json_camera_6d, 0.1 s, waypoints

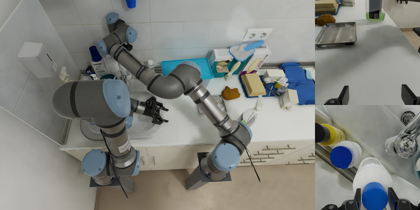R -237 -306 1178, 1 52 86, -74 58 -34, 43. L 64 68 1073, 88 29 38, -5 85 -52, 78. Camera 1015, -1 -52 -85
{"right": {"position": [-0.237, -0.306, 1.178], "rotation": [0.675, 0.626, -0.389, -0.737, 0.582, -0.342], "gripper": 0.043}, "left": {"position": [0.064, 0.068, 1.073], "rotation": [0.478, -0.436, -0.762, -0.051, 0.852, -0.520], "gripper": 0.078}}

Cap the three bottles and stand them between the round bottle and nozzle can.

{"right": {"position": [-0.237, -0.306, 1.177], "rotation": [0.675, 0.628, -0.388, -0.738, 0.581, -0.342], "gripper": 0.003}, "left": {"position": [0.064, 0.068, 1.073], "rotation": [0.478, -0.436, -0.762, -0.052, 0.852, -0.520], "gripper": 0.078}}
